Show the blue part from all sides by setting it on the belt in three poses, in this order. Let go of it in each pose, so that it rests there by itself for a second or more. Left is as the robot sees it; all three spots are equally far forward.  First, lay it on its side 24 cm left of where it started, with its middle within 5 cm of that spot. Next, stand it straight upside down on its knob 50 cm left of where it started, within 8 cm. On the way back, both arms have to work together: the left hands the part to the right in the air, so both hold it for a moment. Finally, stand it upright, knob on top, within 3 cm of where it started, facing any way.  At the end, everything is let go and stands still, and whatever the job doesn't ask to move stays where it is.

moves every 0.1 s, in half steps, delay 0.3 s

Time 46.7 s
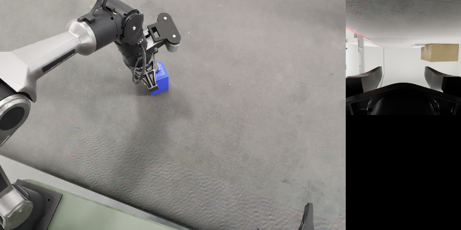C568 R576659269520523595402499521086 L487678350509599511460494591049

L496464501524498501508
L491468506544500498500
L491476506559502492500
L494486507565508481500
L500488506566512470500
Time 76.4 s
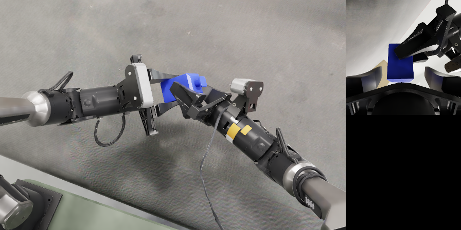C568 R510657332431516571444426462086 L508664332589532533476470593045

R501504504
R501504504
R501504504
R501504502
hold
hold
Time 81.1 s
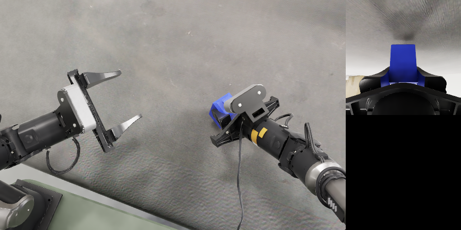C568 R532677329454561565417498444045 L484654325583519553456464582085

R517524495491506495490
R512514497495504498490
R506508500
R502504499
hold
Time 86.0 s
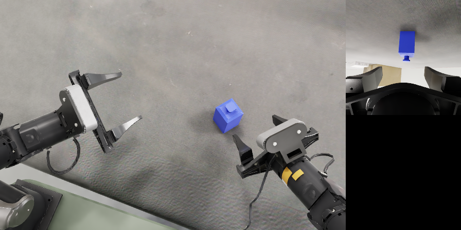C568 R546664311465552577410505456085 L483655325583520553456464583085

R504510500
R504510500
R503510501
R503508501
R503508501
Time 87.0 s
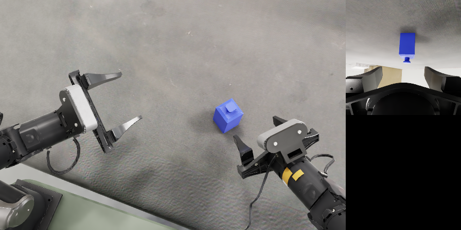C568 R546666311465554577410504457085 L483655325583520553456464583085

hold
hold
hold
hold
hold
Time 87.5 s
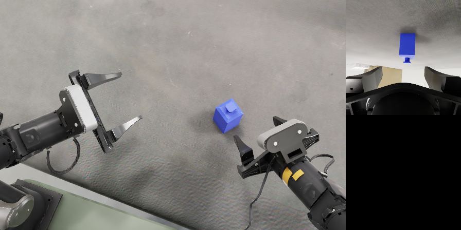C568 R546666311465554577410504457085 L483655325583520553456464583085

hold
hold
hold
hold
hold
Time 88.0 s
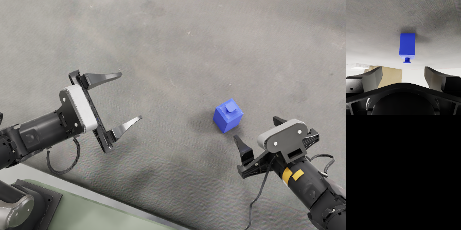C568 R546666311465554577410504457085 L483655325583520553456464583085

done
